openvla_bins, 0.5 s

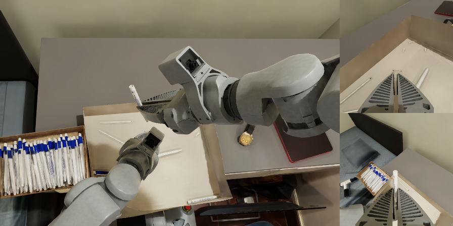R -53 -12 603, -62 3 78, 58 -66 49, 8. L -56 76 876, 15 -25 96, 80 60 3, 8. Camera 881, 15 -36 -92

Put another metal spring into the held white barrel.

122 122 129 129 125 135 10 125 121 132 116 132 113 15
